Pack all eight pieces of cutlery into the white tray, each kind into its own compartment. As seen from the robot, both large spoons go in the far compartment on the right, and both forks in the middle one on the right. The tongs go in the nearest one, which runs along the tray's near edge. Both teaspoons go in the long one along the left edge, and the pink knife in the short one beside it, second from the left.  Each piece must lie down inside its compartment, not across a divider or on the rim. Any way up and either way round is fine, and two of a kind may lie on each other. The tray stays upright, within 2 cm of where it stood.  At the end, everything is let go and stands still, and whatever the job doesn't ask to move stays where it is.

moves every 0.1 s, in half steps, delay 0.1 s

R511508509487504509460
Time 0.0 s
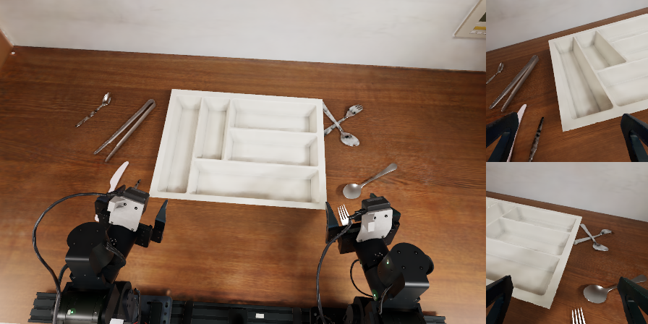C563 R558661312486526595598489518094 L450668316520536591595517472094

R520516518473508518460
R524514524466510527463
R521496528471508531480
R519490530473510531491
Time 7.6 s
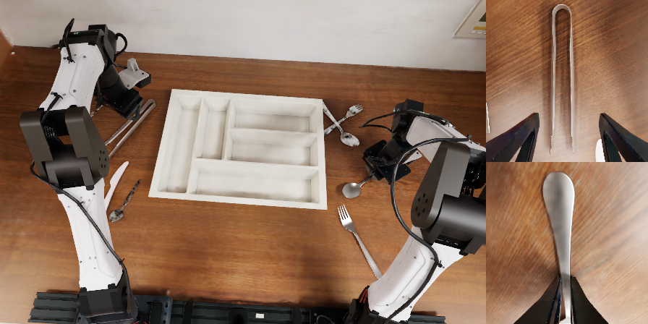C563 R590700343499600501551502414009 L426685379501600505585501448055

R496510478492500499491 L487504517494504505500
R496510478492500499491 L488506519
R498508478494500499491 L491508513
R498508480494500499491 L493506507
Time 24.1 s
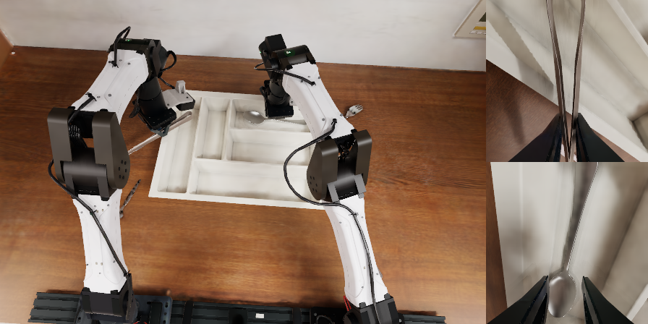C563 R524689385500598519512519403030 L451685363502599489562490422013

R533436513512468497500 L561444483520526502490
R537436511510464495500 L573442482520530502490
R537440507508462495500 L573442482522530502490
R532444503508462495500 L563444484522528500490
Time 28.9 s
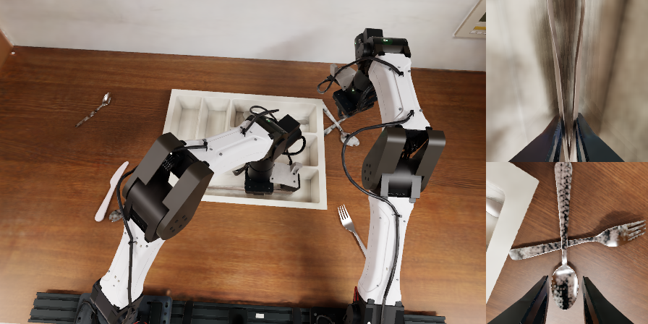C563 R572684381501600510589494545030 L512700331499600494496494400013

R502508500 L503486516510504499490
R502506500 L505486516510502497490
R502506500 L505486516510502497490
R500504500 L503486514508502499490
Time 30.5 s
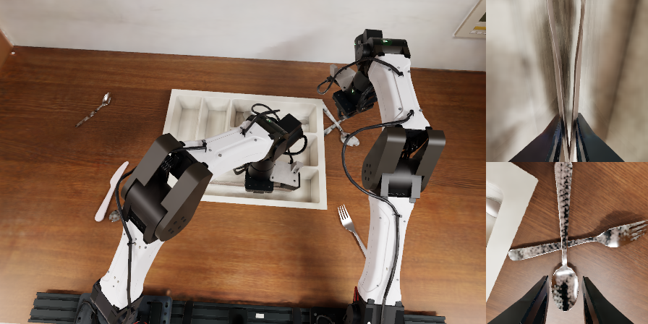C563 R572684381501600510589494545030 L512699333498600499494499400013

R508520497494500501500 L504496500500500496527
R514538495490500501500 L506496499500500496527
R515560493484500501500 L504498500498500498519
R515570493482500502500 L504502498
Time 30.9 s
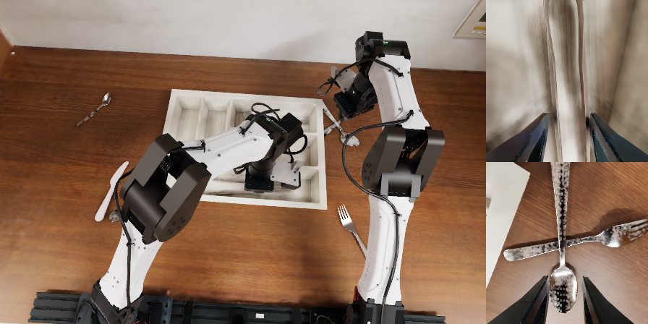C563 R573687381501600507589496545030 L512698333499600499494499400039

R508562497486500501500 L502478498
R502548500490500501500 L498454496
R498528502 L490430503500496500494
R498518504 L487416511504494498494
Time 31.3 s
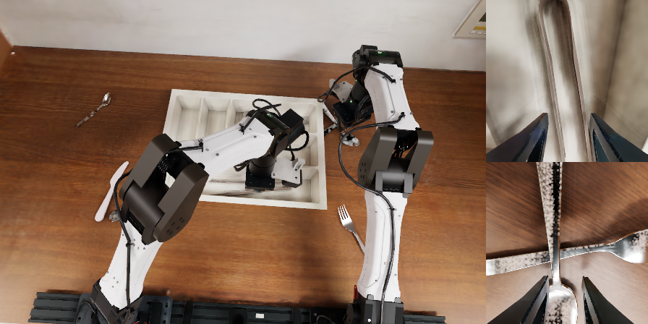C563 R575698380501600499590500544030 L512694333498600498494498400038

R498512504 L485422513506492495500
R498512500 L462446523506486497500
R498514500 L434466528502480500500
R498516496 L416478531500478504500
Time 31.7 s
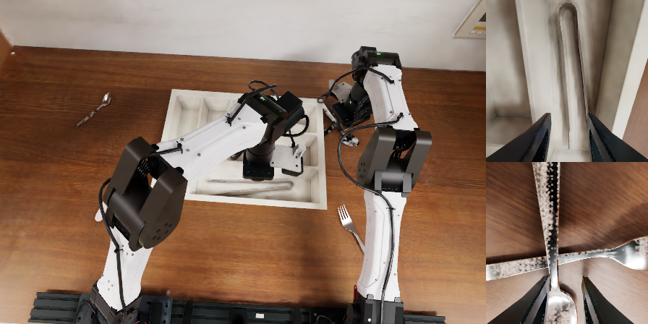C563 R575699380501600499590500544030 L510681335502600502497502400034

R497514494 L433492516499484506500
R497512494 L431508510497486506500
R498510496 L421520511497486508500
R498510496 L403522518497482508500
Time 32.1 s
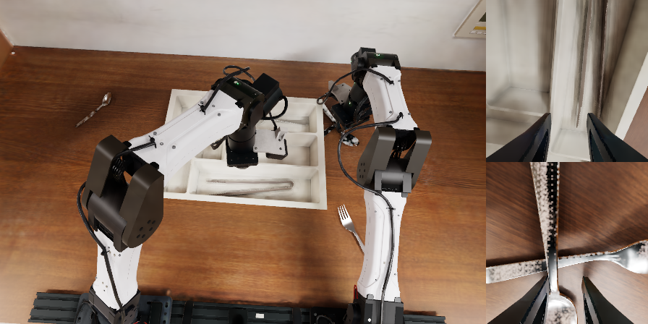C563 R575700380501600499590500544030 L501676340503600504507504400034

R498508496 L425518517499486506500
R498508496 L427516514499488506500
R498508496 L423518515499488506500
R498508496 L408520522499484506500
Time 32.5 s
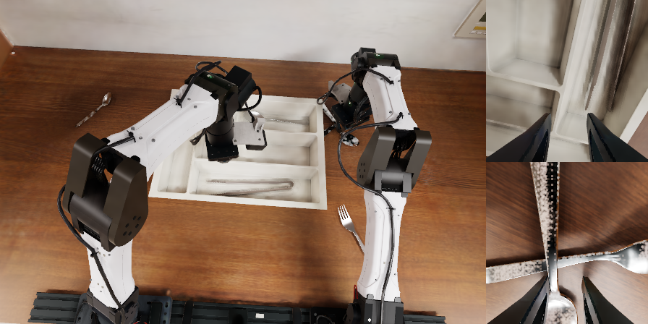C563 R575700380501600499590500544030 L490677344503600505516504401034

R498508496 L425520515499488506500
R498506498 L427520512499488506500
R498506498 L423520513499488506500
R498506498 L407518518499484506500
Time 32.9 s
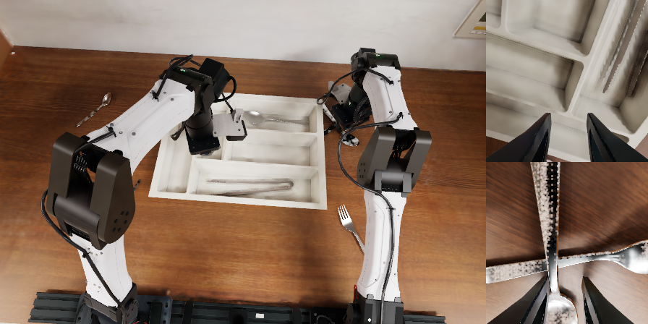C563 R575700380501600498590500544030 L479677349503600507524506403034

R498506498 L429518510497488506500
R498506498498498500469 L432518508497490506500
R498506498498498500469 L427520512498488504500
R500508500500500498490 L415520517498486504500
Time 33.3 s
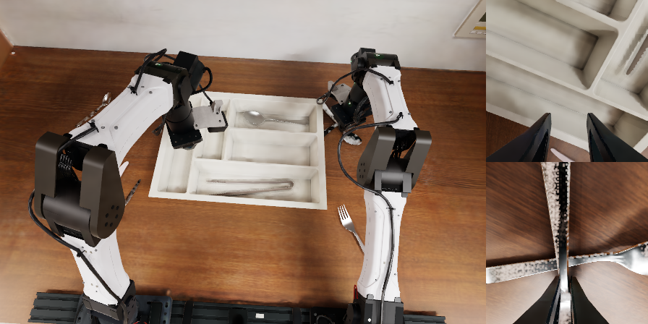C563 R574700380500600498589501545010 L468677354502600509532508406034

R500506500500500498491 L407522516498484504500
R502506498500500498491 L411522516496484504500
R502506498 L421522515496486502500
R502506498 L421522517496486502500
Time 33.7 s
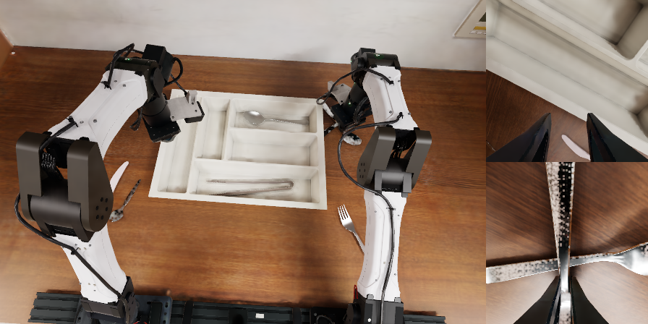C563 R574700380500600498589501545009 L454677358501599512542510410034

R502506498 L422522525498486500500
R502506498 L432522526498488500500
R502506498 L430530528496486498500
R502506498 L428536528494486499500
